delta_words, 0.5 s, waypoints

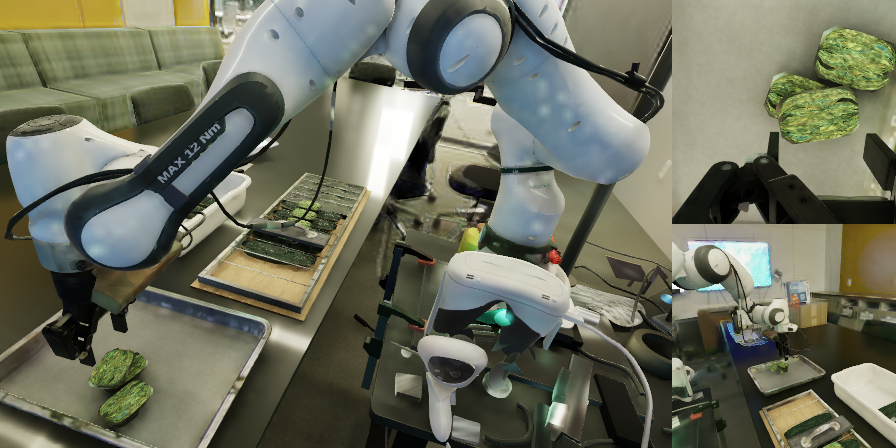R -300 493 409, -1 100 1, -21 1 -98, 64. Camera 586, 6 50 86, 99 -12 0

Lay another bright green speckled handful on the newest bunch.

R right 1 down 6 near 8 cw 37 close 1
